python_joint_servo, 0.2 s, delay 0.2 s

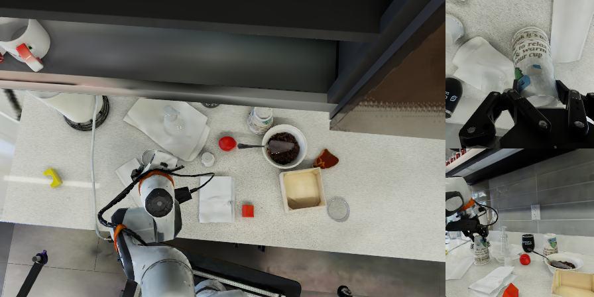R joints 34 -14 8 -162 22 177 -19, 382 296 131, 37 31 -87, -62 78 1, 63. Camera 232 20 1462, 19 5 -98, 27 -96 0
arm.servo_j([0.588, -0.240, 0.147, -2.820, 0.391, 3.093, -0.324])
arm.gripper.move(0.063)

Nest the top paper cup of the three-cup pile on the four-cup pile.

arm.servo_j([0.474, -0.492, 0.217, -2.760, 0.293, 2.785, -0.220])
